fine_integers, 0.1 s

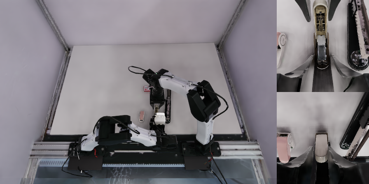R 234 -79 65, -1 1 -100, -1 -100 -1, 21. L 164 -78 19, 95 -3 -31, -3 -100 0, 26. Camera -167 -6 957, 49 3 -87, 0 -100 -3
23417,-7938,6460,-31330,123,203,2136,16375,-7845,1946,25268,-442,18376,2617

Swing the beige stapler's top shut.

20458,-7944,6905,-31404,419,25,1818,16380,-8025,2146,25255,-414,18367,0
